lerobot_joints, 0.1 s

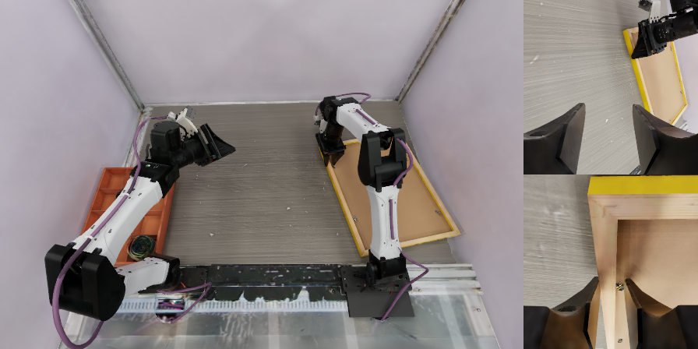R joints 11 137 114 -67 1 0, 416 -224 23, -1 -1 -100, 20 -98 1, 23. L joints -13 70 51 -9 25 -38, 332 136 230, 69 -59 -42, -17 -69 70, 48. Camera -115 14 859, 50 2 -87, 0 -100 -2
{"right_j1.pos": 11.0, "right_j2.pos": 136.7, "right_j3.pos": 113.7, "right_j4.pos": -67.5, "right_j5.pos": 0.6, "right_j6.pos": -0.3, "right_grip.pos": 27, "left_j1.pos": -13.4, "left_j2.pos": 69.6, "left_j3.pos": 50.9, "left_j4.pos": -8.7, "left_j5.pos": 24.9, "left_j6.pos": -38.2, "left_grip.pos": 54}

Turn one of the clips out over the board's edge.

{"right_j1.pos": 11.4, "right_j2.pos": 137.8, "right_j3.pos": 114.0, "right_j4.pos": -66.7, "right_j5.pos": 0.6, "right_j6.pos": 0.7, "right_grip.pos": 17, "left_j1.pos": -13.4, "left_j2.pos": 69.6, "left_j3.pos": 50.9, "left_j4.pos": -8.7, "left_j5.pos": 24.9, "left_j6.pos": -38.2, "left_grip.pos": 54}
